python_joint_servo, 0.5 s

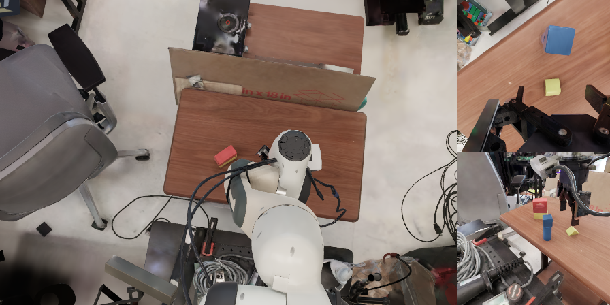R joints 5 24 -6 -132 2 157 28, 527 -11 77, 0 -1 -100, 50 87 0, 88. Camera 314 94 1239, 20 4 -98, 18 -98 0
arm.servo_j([0.087, 0.421, -0.102, -2.301, 0.039, 2.734, 0.486])
arm.gripper.move(0.088)

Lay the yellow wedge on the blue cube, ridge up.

arm.servo_j([0.042, 0.585, -0.068, -2.168, 0.054, 2.760, 0.422])
